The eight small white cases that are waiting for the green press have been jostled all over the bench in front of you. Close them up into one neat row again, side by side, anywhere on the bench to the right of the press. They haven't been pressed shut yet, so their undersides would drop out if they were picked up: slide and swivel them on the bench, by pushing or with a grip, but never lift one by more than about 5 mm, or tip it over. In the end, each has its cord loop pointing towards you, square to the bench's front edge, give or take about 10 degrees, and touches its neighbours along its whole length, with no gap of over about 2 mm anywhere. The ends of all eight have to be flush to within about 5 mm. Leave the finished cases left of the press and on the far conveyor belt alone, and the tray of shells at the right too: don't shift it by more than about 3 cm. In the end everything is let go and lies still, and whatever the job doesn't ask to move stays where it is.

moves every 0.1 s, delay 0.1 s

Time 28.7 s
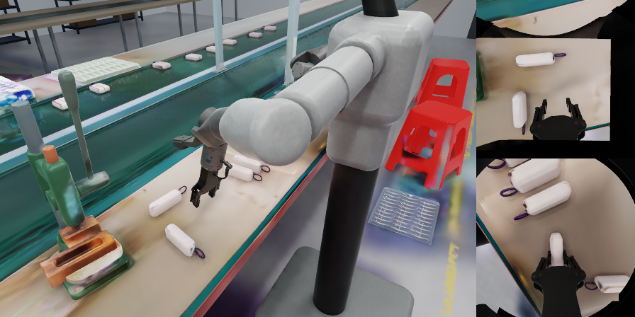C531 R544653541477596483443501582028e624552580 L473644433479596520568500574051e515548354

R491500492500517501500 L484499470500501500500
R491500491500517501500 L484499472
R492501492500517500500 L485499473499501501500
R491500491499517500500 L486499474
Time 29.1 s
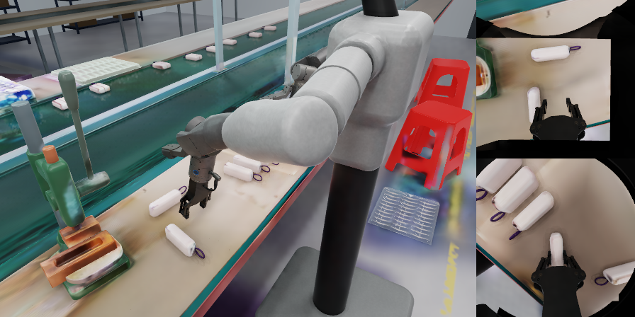C531 R540653539473596491468500595028e623557580 L468644422479596521570499571051e521546350

R490500491499518500500 L488499475500500500500
R490500491500518500500 L488500476500501500500
R490500492500517501500 L490500480e504492499
R491500492499517501500 L492500484e502492500
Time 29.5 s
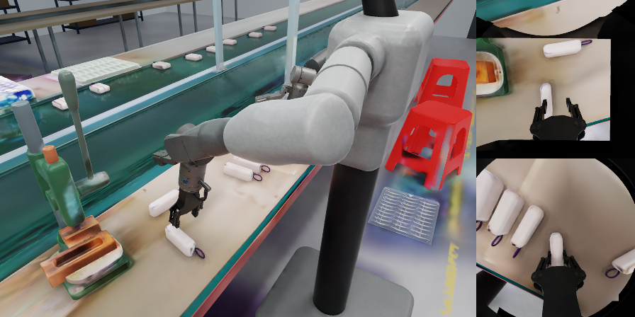C531 R536653537471596499496500600028e619563579 L463643414480595522572499570051e525544348

R491500492499518500500 L494500487
R490500492500518500500 L495500489
R489500492500518500500 L495500492499500500500
R491500493500516500500 L496500493
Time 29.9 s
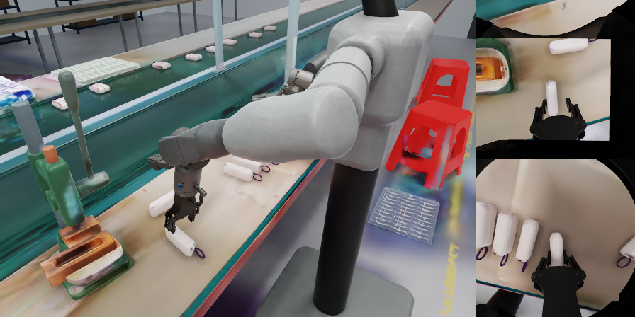C531 R533653534472596507524500597028e613567578 L462643410480596521572500570051e526542348

R494500495500510500500 L497500494
R494500495500509500500 L498500495
R493500496500511501500 L497499495
R493500495500512501500 L497499495
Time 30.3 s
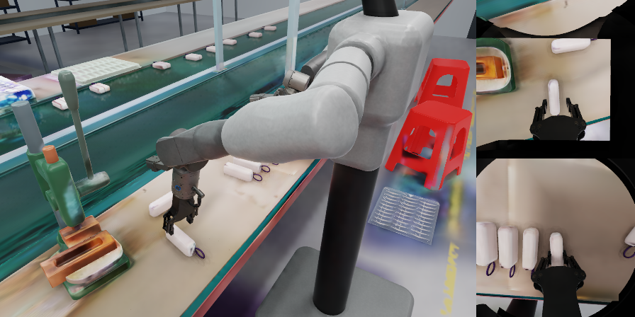C531 R530653533474596512541500591028e607571576 L461643408480596521572500569051e526542348

R495500496500511500500e483498498 L497499495500500501500
R494500495499509500500e482495499 L498500496
R496500498500504500500 L498500497
L499500497
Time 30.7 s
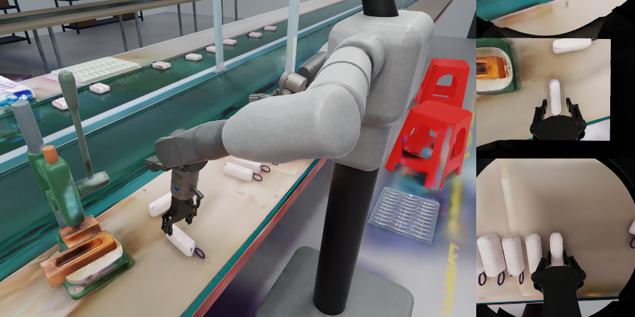C531 R528653531475596515554501584028e602571575 L460643408480596521572500569051e526542348

L499500497
L499500498
hold
hold
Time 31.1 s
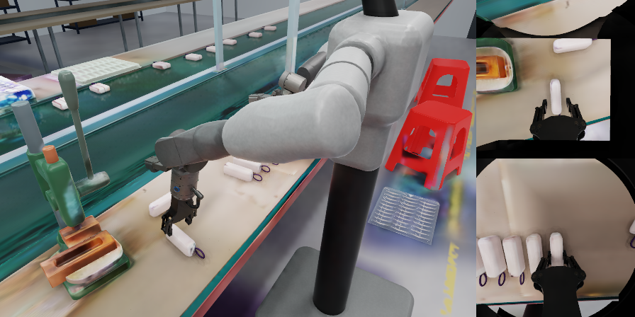C531 R528653531475596515555501584028e601571575 L460643407480596521572500569051e526542348

hold
R500500500500500500514 L499512499
R500500500500500500512 L498524500
R500485500500500500508 L501525500500501499490
R500470500e496480506 L502520500500501499491
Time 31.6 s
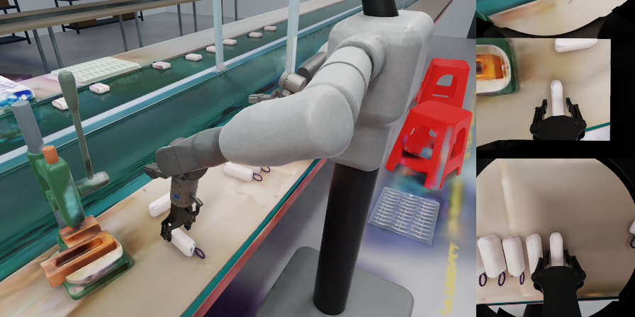C531 R528652531476596515555500584039e601570575 L459649407479595521572500569049e524543349

R497474501e495479506 L502512500500500499494
R499486513501502501500 L502505501500500499479
R505493520500504499500 L500501501500500500479
R506495529500505499512 L501500504500500500488
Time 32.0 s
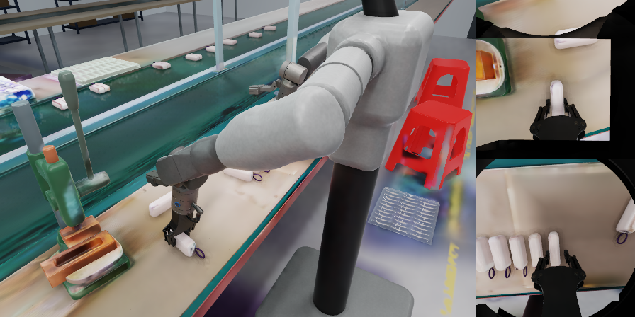C531 R529645534477596516556500583039e602564577 L460653406480596521572500569031e522544350

R505497534499506500512 L502500506500500500494
R505498533499506500508 L504500507500500500494
R505498532499506500500 L506500512500500499494
R505498532499506500500e517488503 L508500515500500499504
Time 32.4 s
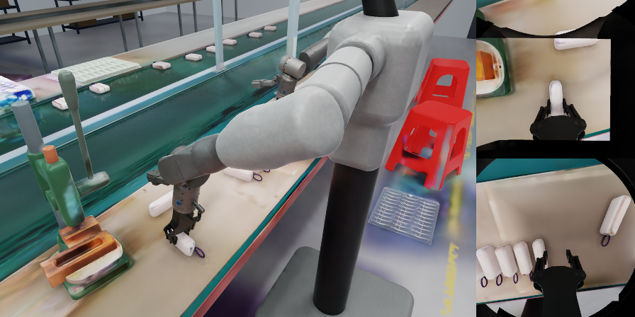C531 R531644546479596516562500578051e610560579 L460653408479596521571501570028e521544350

R506498534500507499500e516488503 L509500519
R507499533500506499500 L509500517501499500500
R506500531499505500500 L509500517
R506499530499506500500 L509500518
